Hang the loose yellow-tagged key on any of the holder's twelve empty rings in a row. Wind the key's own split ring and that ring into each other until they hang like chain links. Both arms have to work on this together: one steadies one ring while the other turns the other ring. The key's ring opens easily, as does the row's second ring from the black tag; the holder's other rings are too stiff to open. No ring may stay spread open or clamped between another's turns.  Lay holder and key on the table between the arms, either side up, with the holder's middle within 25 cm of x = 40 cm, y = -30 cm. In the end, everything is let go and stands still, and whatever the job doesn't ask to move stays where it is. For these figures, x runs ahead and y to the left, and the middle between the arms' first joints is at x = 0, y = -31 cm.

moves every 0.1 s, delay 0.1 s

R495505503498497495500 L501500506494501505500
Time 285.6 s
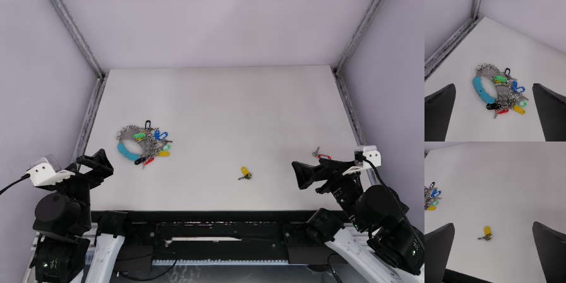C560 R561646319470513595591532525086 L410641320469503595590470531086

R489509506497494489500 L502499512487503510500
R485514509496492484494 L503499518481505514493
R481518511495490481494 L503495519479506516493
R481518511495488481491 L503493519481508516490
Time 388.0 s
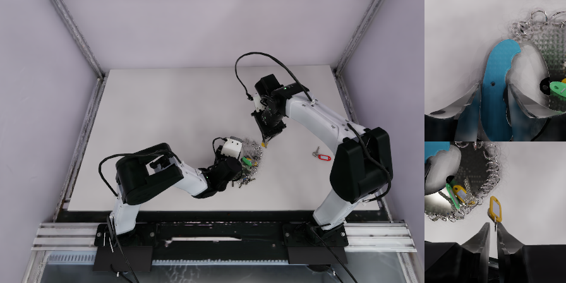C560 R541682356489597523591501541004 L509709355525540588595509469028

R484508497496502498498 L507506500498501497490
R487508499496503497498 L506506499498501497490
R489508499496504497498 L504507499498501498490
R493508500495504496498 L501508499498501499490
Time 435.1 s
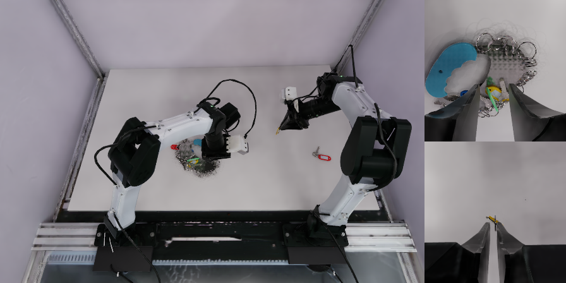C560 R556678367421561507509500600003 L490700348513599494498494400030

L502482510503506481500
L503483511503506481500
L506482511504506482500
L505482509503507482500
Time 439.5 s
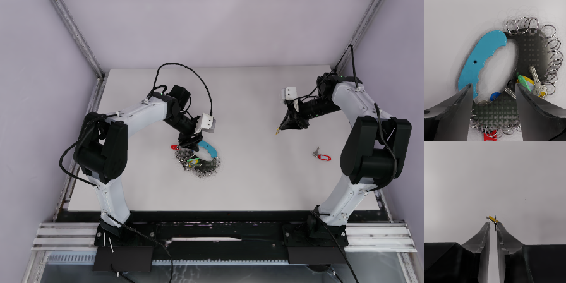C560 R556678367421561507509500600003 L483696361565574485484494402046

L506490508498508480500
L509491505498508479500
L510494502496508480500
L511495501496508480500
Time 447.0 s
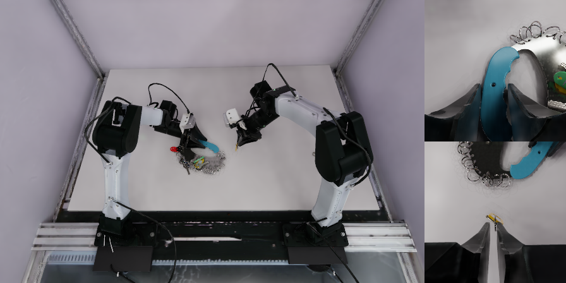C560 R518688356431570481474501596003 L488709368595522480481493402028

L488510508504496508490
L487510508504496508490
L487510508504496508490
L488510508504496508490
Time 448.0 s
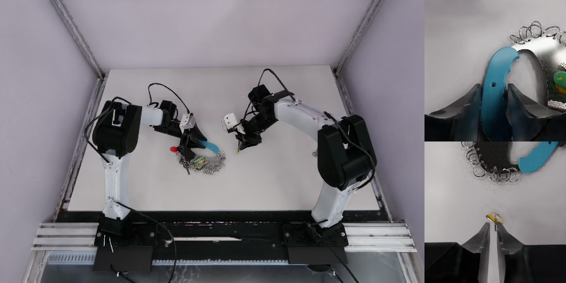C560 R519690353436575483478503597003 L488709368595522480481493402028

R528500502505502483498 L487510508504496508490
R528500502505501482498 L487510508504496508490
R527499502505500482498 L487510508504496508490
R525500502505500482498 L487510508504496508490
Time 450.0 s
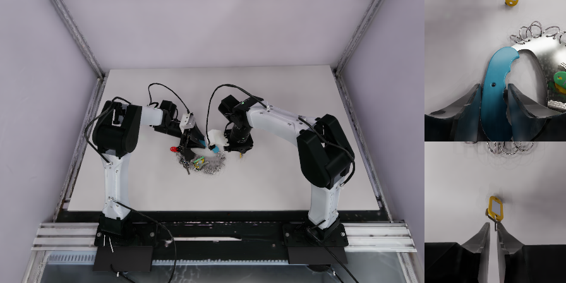C560 R521697352482598494479502598003 L488709368595522480481493402028

R485515498 L487510508504496508490
R490513500 L487510508504496508490
R493513500 L487510508504496508490
R494509501 L488510508504496508490
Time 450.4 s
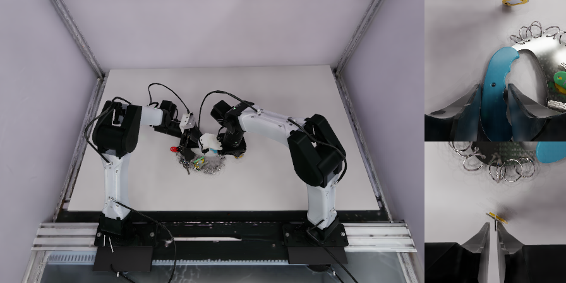C560 R516701350482598493479503598003 L488709368595522480481493402028

R493508501 L488510508504496508490
R495506500 L487510508504496508490
R496506500 L487510508504496508490
R496505501 L487510508504496508490
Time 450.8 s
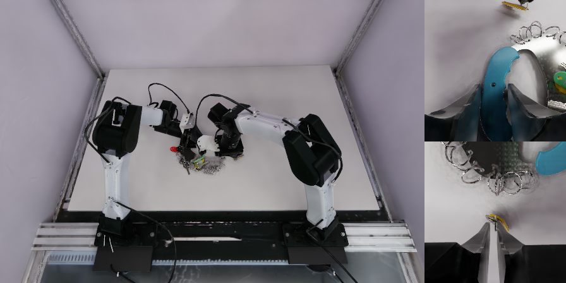C560 R513704350482598494479502598003 L488709368595522480481493402028

R496506501 L487510508504496508490
R496507500 L488510508504496508490
R496506501 L488510508504496508490
R497504501 L487510508504496508490
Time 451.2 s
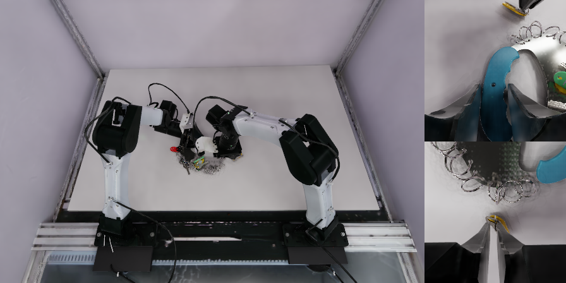C560 R512705350482598494480503598003 L488709368595522480481493402028

R499502502 L487510508504496508490
L487510508504496508490
R501500502 L488510508504496508490
R501500502 L488510508504496508490
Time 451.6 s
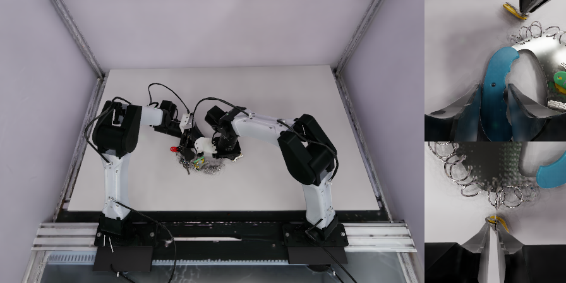C560 R511706350482598494480502598003 L488709368595522480481493402028

L487510508504496508490
L487510508504496508490
L488510508504496508490
L488510508504496508490
L487510508504496508490
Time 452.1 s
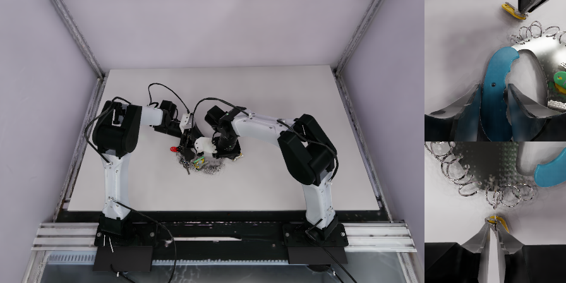C560 R512706350482598495480501598003 L488709368595522480481493402028

L487510508504496508490
L488510508504496508490
L487510508504496508490
R500501499 L488510508504496508490
R500502499 L487510508504496508490
R500503499 L487510508504496508490
R500503499 L487510508504496508490
R501504499 L487510508504496508490
R502504498 L488510508504496508490
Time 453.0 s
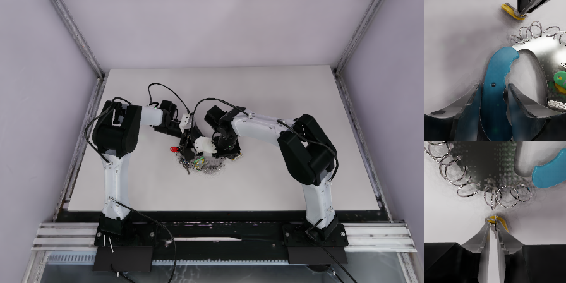C560 R511706350482598496480501598003 L488709368595522480481493402028

R502505498 L488510508504496508490
R502506498 L487510508504496508490
R502506498 L487510508504496508490
R503507497 L487510508504496508490
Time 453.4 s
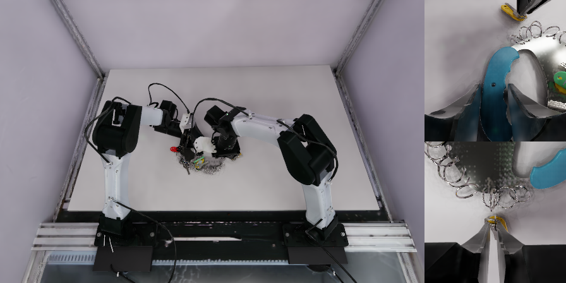C560 R511706351481598496480500598003 L488709368595522480481493402028

R503506497 L487510508504496508490
R503506497 L488510508504496508490
R503506497 L488510508504496508490
R504507496 L487510508504496508490
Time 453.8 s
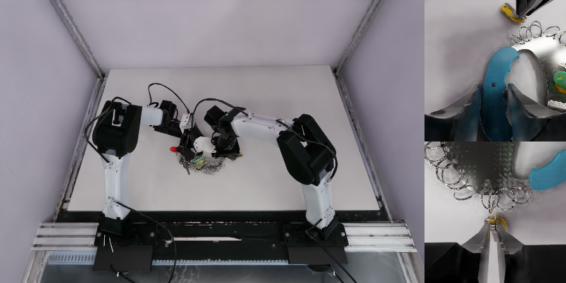C560 R511706351481598496480500598003 L488709368595522480481493402028

R504507496 L488510508504496508490
R504507496 L487510508504496508490
R505508495 L488510508504496508490
R505509495 L488510508504496508490
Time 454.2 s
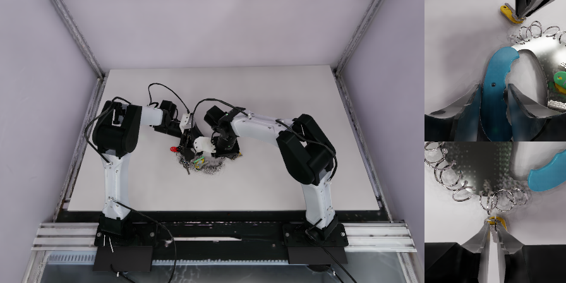C560 R510707351481598497480499598003 L488709368595522480481493402028

R505509495 L487510508504496508490
R505509494498500498498 L487510508504496508490
R506509494498500498498 L487510508504496508490
R506508494498500498498 L488510508504496508490
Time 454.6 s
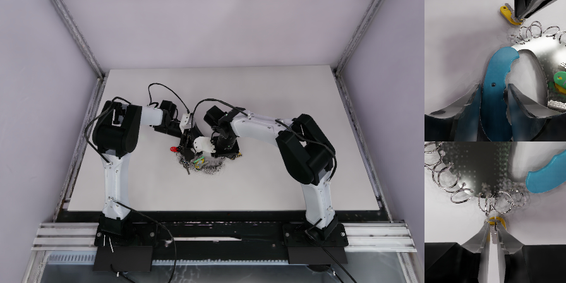C560 R510707352481598497480499598003 L488709368595522480481493402028

R506508494498500498498 L488510508504496508490
R506507494498500498498 L487510508504496508490
R506506494498500498498 L487510508504496508490
R500500500500500500498 L488510508504496508490
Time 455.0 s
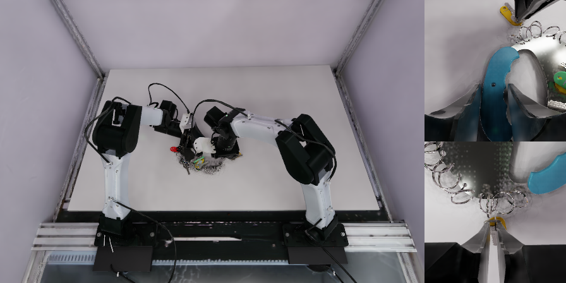C560 R510708351481598497480499598003 L488709368595522480481493402028

L488510508504496508490
R500499500 L487510508504496508490
L487510508504496508490
L487510508504496508490
L487510508504496508490
L487510508504496508490
L488510508504496508490
L488510508504496508490
R500499500500500500514 L487510508504496508490
L487510508504496508490
L488510508504496508490
R500498500500500500493 L487510508504496508490
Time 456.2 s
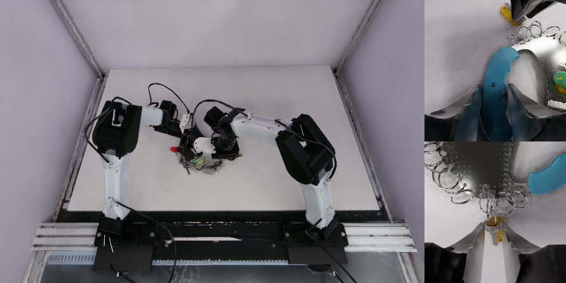C560 R510708351481598497480499598016 L488709368595522480481493402028

R500498500500500500492 L487510508504496508490
R500498500500500500495 L488510508504496508490
L488510508504496508490
L488510508504496508490
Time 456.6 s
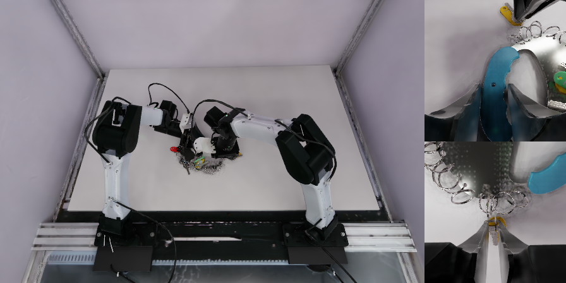C560 R510708351481598497480499598006 L488709368595522480481493402028

L488510508504496508490
L487510508504496508490
L488510508504496508490
R499498501 L488510508504496508490
R499498501 L488510508504496508490
R499498501 L488510508504496508490
R499498501 L488510508504496508490
R499498501 L487510508504496508490
R499499501 L488510508504496508490
R499499501 L488510508504496508490
R499499501 L487510508504496508490
L487510508504496508490
L488510508504496508490
L488510508504496508490
L488510508504496508490
L487510508504496508490
R499499500500500502500 L487510508504496508490
R499499501499500504500 L488510508504496508490
R500499500499500506500 L487510508504496508490
R500499499498500509500 L488510508504496508490
R500499499498499511500 L487510508504496508490
R501498499497499512500 L487510508504496508490
R500497500498499513500 L488510508504496508490
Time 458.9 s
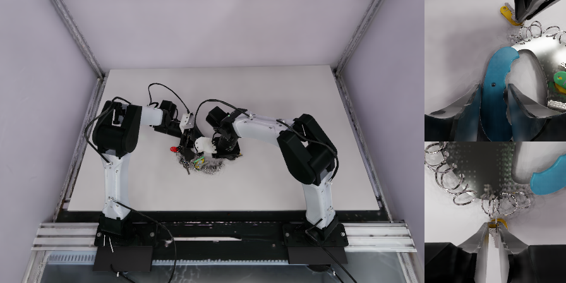C560 R510708351477597495481500598006 L488709369595522480481493402028

R498497500498498514500 L487510508504496508490
R498497499498498514500 L487510508504496508490
R497497499498497514500 L487510508504496508490
R497497499499497513500 L487510508504496508490
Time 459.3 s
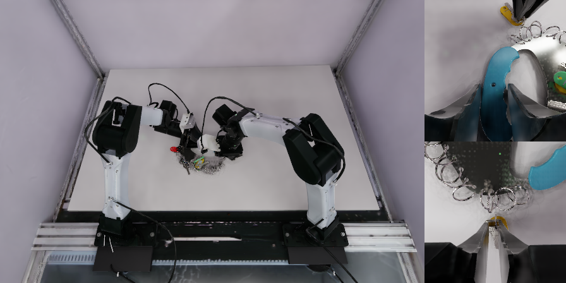C560 R511708351468595494482500598006 L488709369595522480481493402028

R497497499499497513500 L488510508504496508490
R497497498499497511500 L488510508504496508490
R497497499499498511500 L487510508504496508490
R497497499500498508500 L487510508504496508490
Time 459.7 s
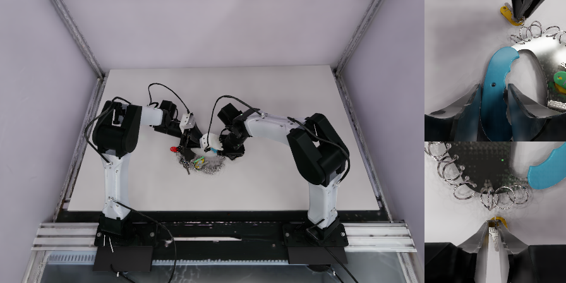C560 R511708351461592492481500598006 L488709369595522480481493402028

R497497498500498507500 L488510508504496508490
R498497498500498506500 L488510508504496508490
R498497498500498505500 L487510508504496508490
R499498499500498504500 L487510508504496508490
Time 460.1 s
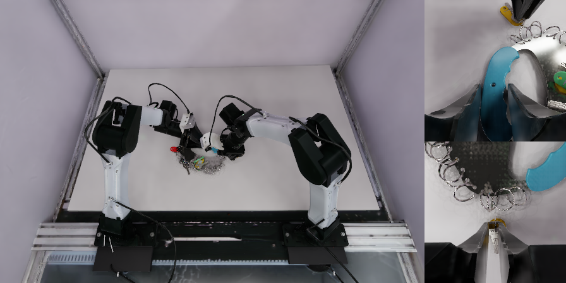C560 R511708351458590492481500598006 L488709369595522480481493402028

R499498500 L487510508504496508490
L488510508504496508490
L488510508504496508490
L488510508504496508490
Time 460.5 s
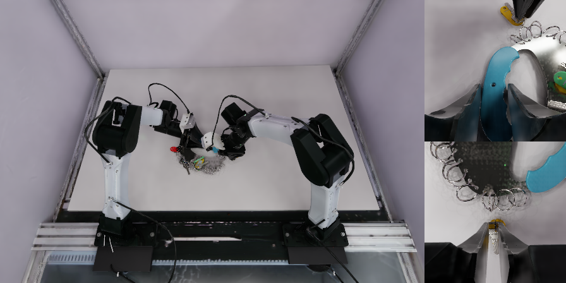C560 R510707351455589491479499598006 L488709369595522480481493402028

L487510508504496508490
L487510508504496508490
R501501501 L488510508504496508490
R501502501 L487510508504496508490
R501502501 L487510508504496508490
R501502501 L488510508504496508490
R501502500 L487510508504496508490
R501502500 L487510508504496508490
R501502500 L488510508504496508490
R501502500 L488510508504496508490
R501502500 L487510508504496508490
R501502500 L487510508504496508490
R501502500 L488510508504496508490
L487510508504496508490
L487510508504496508490
L488510508504496508490
L488510508504496508490
L487510508504496508490
L488510508504496508490
L487510508504496508490
L487510508504496508490
L488510508504496508490
L488510508504496508490
L487510508504496508490
L487510508504496508490
L488510508504496508490
L488510508504496508490
L488510508504496508490
L487510508504496508490
R500501500500500500494 L488510508504496508490
R500501500500500500494 L487510508504496508490
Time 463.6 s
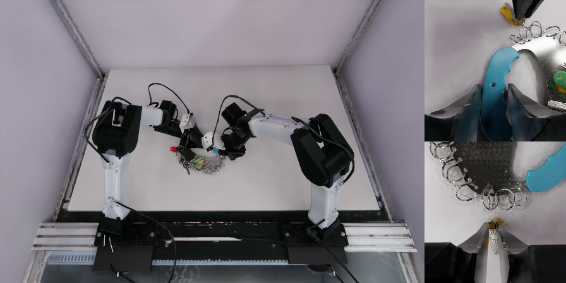C560 R510707351455589491479499598005 L488709369595522480481493402028

L488510508504496508490
L488510508504496508490
L488510508504496508490
L487510508504496508490
L487510508504496508490
R501500500 L488510508504496508490
R501499499 L487510508504496508490
R500495498497499499498 L487510508504496508490
R500491497494498498498 L488510508504496508490
R500489496490497497498 L488510508504496508490
R499487496488495498498 L488510508504496508490
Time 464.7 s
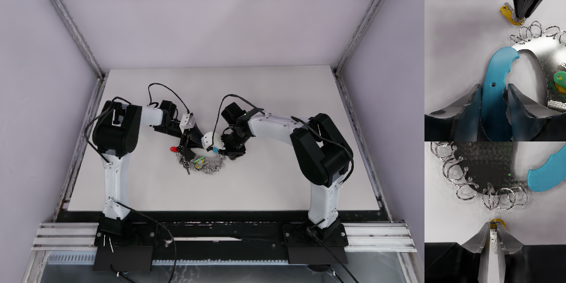C560 R511707351456589490479501598003 L488709369595522480481493402028

R498487495487495499498 L488510508504496508490
R497487491487494500498 L487510508504496508490
R496489490490495500498 L487510508504496508490
R496489489492497501498 L487510508504496508490
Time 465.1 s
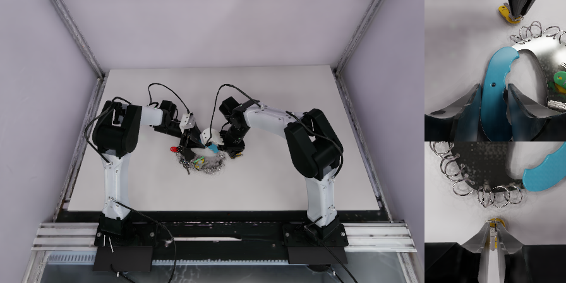C560 R511706353459589481475509596003 L488709369595522480481493402028

R496490490495498502498 L488510508504496508490
R495489493496499503498 L488510508504496508490
R493490495497499503498 L488510508504496508490
R493490496497499503498 L488510508504496508490
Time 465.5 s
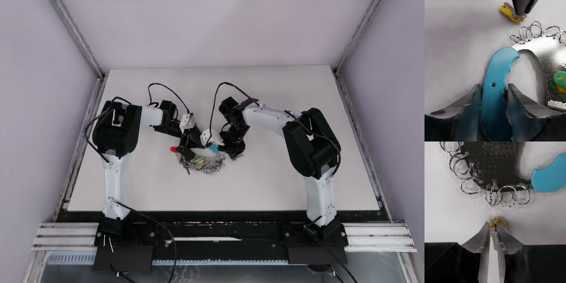C560 R511706351461589477474513596003 L488709369595522480481493402028

R494490497498499503498 L487510508504496508490
R495493498 L488510508504496508490
R498497498 L488510508504496508490
R499498499 L487510508504496508490
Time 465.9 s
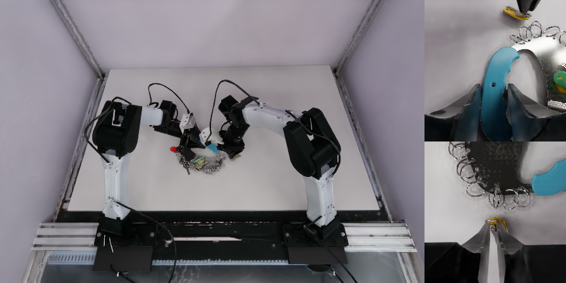C560 R510704350459588475474515595003 L488709369595522480481493402028

R500498501 L488510508504496508490
R500498502 L487510508504496508490
R499498502 L487510508504496508490
R499498502 L487510508504496508490
R500499502 L488510508504496508490
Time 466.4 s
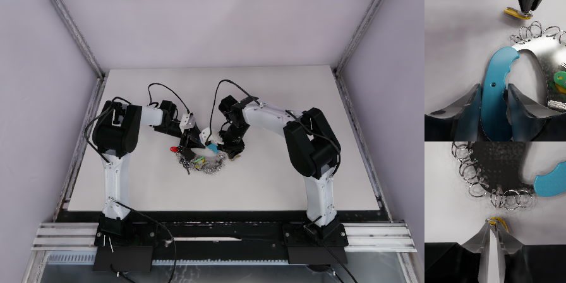C560 R510704350459587474473515595003 L488709369595522480481493402028

R500499501 L488510508504496508490
L487510508504496508490
R500500500504501500498 L487510508504496508490
R500500500506501501498 L488510508504496508490
R501500500508502501498 L488510508504496508490
R501499499510502501498 L487510508504496508490
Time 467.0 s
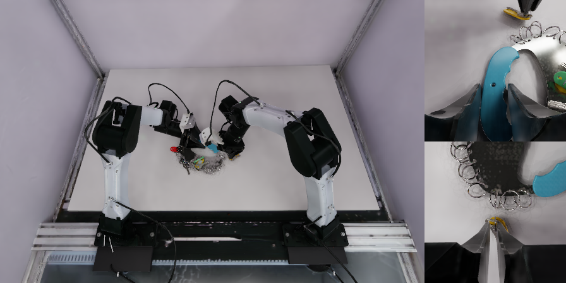C560 R510704350458587475473514595003 L488709369595522480481493402028

R501498500512503501498 L487510508504496508490
R500499501513503501498 L488510508504496508490
R501500502513504501498 L488510508504496508490
R501501504513504501498 L487510508504496508490
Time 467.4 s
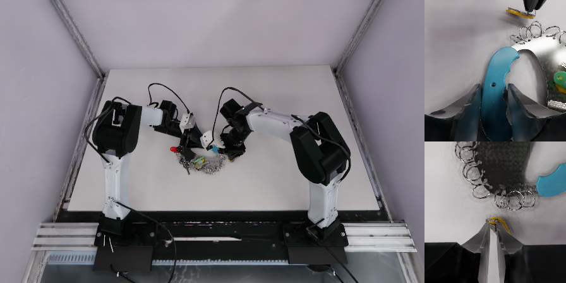C560 R510703348456588482473506596003 L488709369595522480481493402028

R501501505513504501498 L487510508504496508490
R500501505513504501498 L487510508504496508490
R500500505513505501498 L488510508504496508490
R500500504513505501498 L488510508504496508490
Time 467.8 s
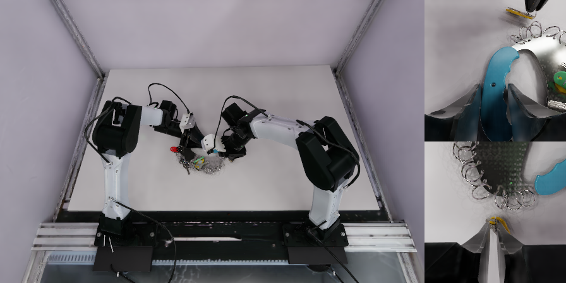C560 R510704348454588490474497596003 L488709369595522480481493402028

R500499505513505502498 L487510508504496508490
R500499505513505502498 L488510508504496508490
R499500506511505501498 L488510508504496508490
R498500506508504501498 L488510508504496508490
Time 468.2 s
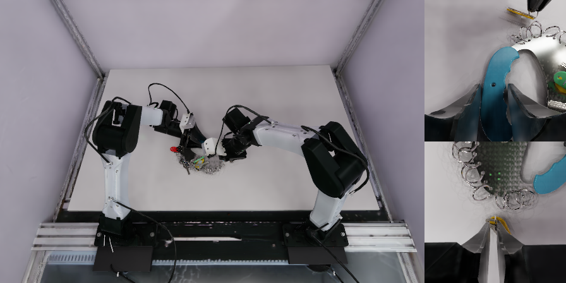C560 R510704347452588498475488596003 L488709369595522480481493402028

R498500506506504500498 L488510508504496508490
R500501505505504500498 L487510508504496508490
R501501503504504499498 L487510508504496508490
R502502502503503499498 L488510508504496508490
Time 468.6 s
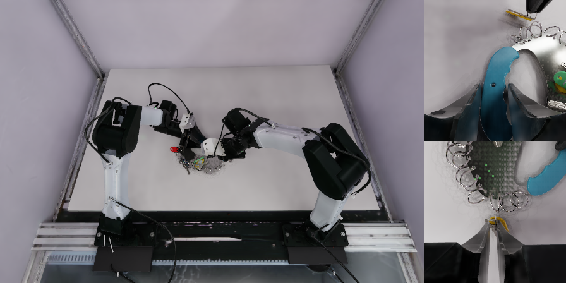C560 R509704348451587502476485596003 L488709369595522480481493402028

R502502502503503499498 L488510508504496508490
R502501502503502499498 L487510508504496508490
R501500502 L488510508504496508490
R500498502 L488510508504496508490
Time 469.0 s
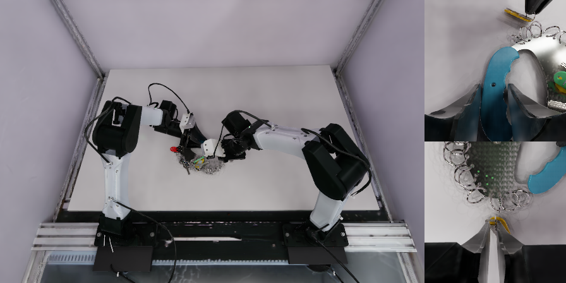C560 R509704348452588504478483596003 L488709369595522480481493402028

R500498501 L488510508504496508490
L488510508504496508490
L487510508504496508490
L487510508504496508490
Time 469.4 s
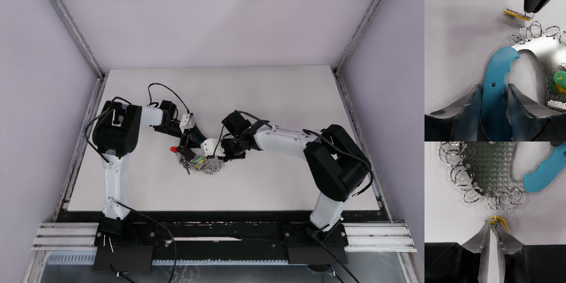C560 R509704349452588506479481596003 L488709369595522480481493402028

L487510508504496508490
R500501499 L488510508504496508490
L488510508504496508490
R499502499 L488510508504496508490
R499502499 L488510508504496508490
R499502499 L487510508504496508490
R498502499 L487510508504496508490
R498502499 L488510508504496508490
R498502499 L488510508504496508490
R499502500 L488510508504496508490
R499502501 L487510508504496508490
R500502501 L487510508504496508490
L488510508504496508490
L488510508504496508490
R500502501 L487510508504496508490
L488510508504496508490
L488510508504496508490
L488510508504496508490
L487510508504496508490
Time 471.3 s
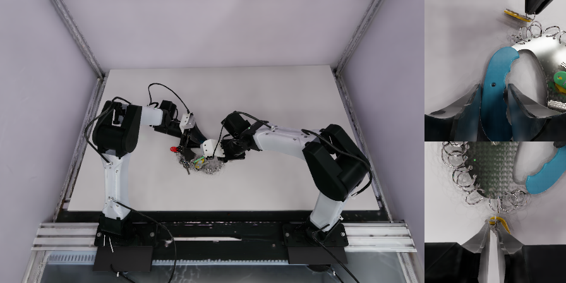C560 R509704348453588506478482596003 L488709369595522480481493402028

L487510508504496508490
R499499501 L487510508504496508490
R499499501 L488510508504496508490
R499499501 L488510508504496508490
L487510508504496508490
L487510508504496508490
L488510508504496508490
L488510508504496508490
R499498501 L488510508504496508490
R498498501 L487510508504496508490
R498497501 L487510508504496508490
R498497502 L487510508504496508490
R499498501 L488510508504496508490
L488510508504496508490
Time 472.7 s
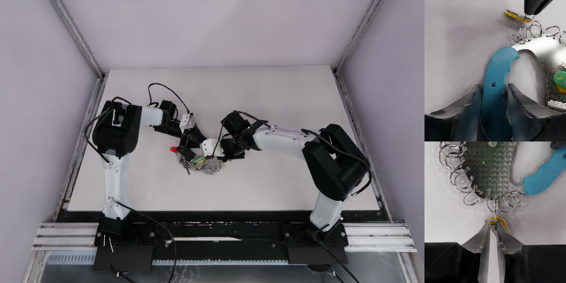C560 R508704349452588506478481596003 L488709369595522480481493402028

L488510508504496508490
L487510508504496508490
L487510508504496508490
L488510508504496508490
L488510508504496508490
L487510508504496508490
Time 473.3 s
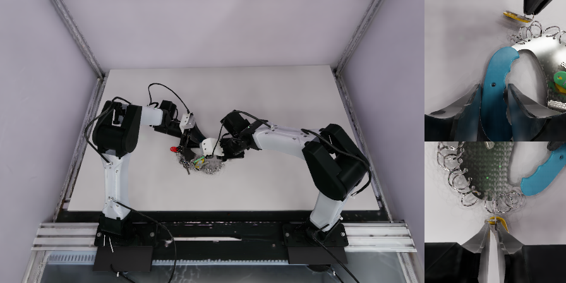C560 R508704349452587506478481596003 L488709369595522480481493402028

L488510508504496508490
L488510508504496508490
L487510508504496508490
L487510508504496508490
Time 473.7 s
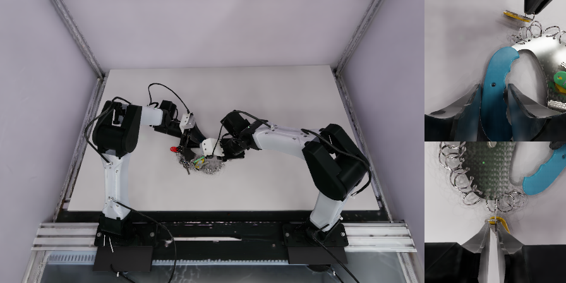C560 R509704349452588506478482596003 L488709369595522480481493402028

L488510508504496508490
L488510508504496508490
L488510508504496508490
R499500500501499501498 L488510508504496508490
L488510508504496508490
R498500500 L488510508504496508490
L488510508504496508490
L488510508504496508490
L488510508504496508490
L488510508504496508490
L487510508504496508490
L488510508504496508490
L488510508504496508490
L487510508504496508490
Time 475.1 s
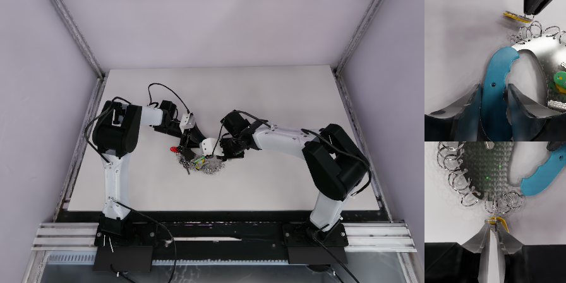C560 R508703350451587507478481596003 L488709369595522480481493402028

R501501498 L487510508504496508490
R502501498 L488510508504496508490
R502501498 L488510508504496508490
R502501498 L488510508504496508490
R502501498 L487510508504496508490
L487510508504496508490
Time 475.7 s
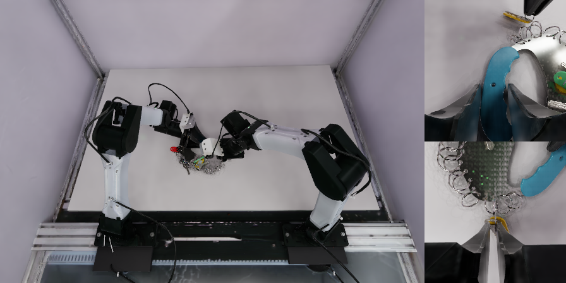C560 R508704349452587506478481596003 L488709369595522480481493402028

L488510508504496508490
L488510508504496508490
L488510508504496508490
L488510508504496508490
L487510508504496508490
L487510508504496508490
L488510508504496508490
L488510508504496508490
R500499500499502500498 L488510508504496508490
L488510508504496508490
L487510508504496508490
L487510508504496508490
L488510508504496508490
L488510508504496508490
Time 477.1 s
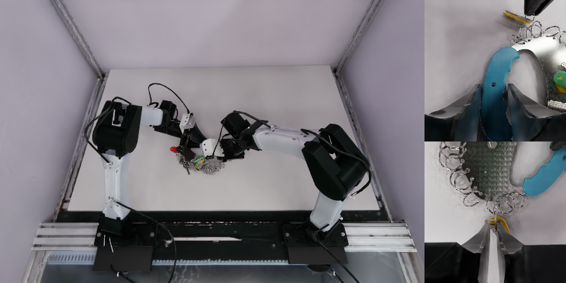C560 R508704349452587506478481596003 L488709369595522480481493402028

L488510508504496508490
L487510508504496508490
L487510508504496508490
L488510508504496508490
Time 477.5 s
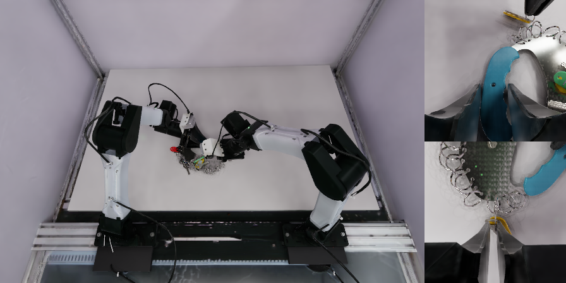C560 R508704349452587506479482596003 L488709369595522480481493402028

L488510508504496508490
R499498501 L488510508504496508490
R499498501 L487510508504496508490
R499498501 L487510508504496508490
R499498501 L487510508504496508490
R499498501 L488510508504496508490
R499498501 L487510508504496508490
R499498501 L488510508504496508490
R499498501 L488510508504496508490
R499498501 L488510508504496508490
R499498501 L487510508504496508490
R499498501 L488510508504496508490
R499499501 L488510508504496508490
L488510508504496508490
L487510508504496508490
L488510508504496508490
R499500501 L488510508504496508490
R498501501 L488510508504496508490
R497501500 L488510508504496508490
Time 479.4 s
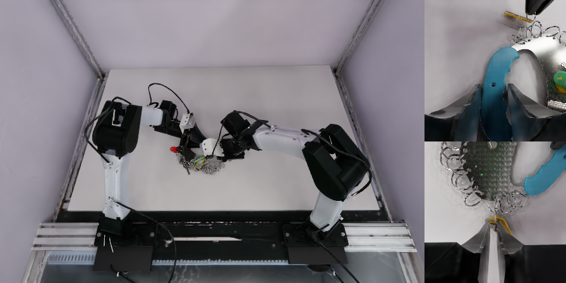C560 R508704349452587506479482596003 L488709369595522480481493402028

R497502500 L488510508504496508490
R497502500 L487510508504496508490
R497502500 L487510508504496508490
R497502500 L488510508504496508490
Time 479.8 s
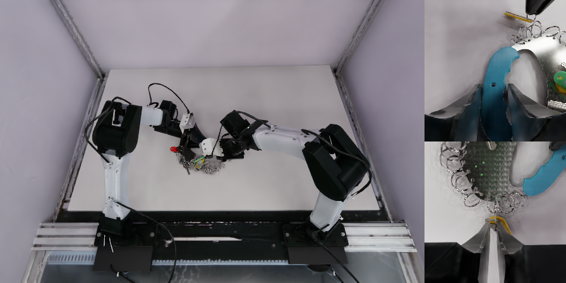C560 R508703349452587506479482596003 L488709369595522480481493402028

R499503500 L488510508504496508490
R500504501 L488510508504496508490
R500504501 L487510508504496508490
R500504501 L488510508504496508490
R500503501 L488510508504496508490
R501504500 L488510508504496508490
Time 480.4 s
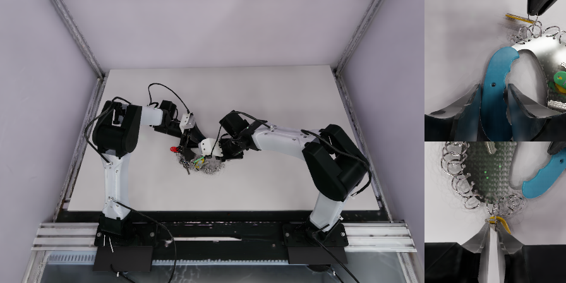C560 R507703349451587506479482596003 L488709369595522480481493402028

R501504500 L488510508504496508490
R501504500 L487510508504496508490
R502504499 L487510508504496508490
R502504499 L488510508504496508490
